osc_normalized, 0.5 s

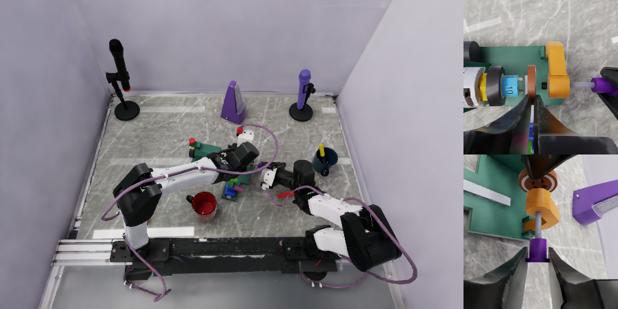R 287 -137 114, 53 79 -30, 68 -19 71, 26. L 302 -46 133, 72 -21 -66, -28 -96 1, 8. Camera -165 17 978, 51 -4 -86, -2 -100 3

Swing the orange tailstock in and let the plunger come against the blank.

[0.000, 0.000, 0.000, 0.000, 0.000, 0.000, 1.00, -0.001, 0.000, -0.006, 0.000, 0.000, 0.000, 1.00]
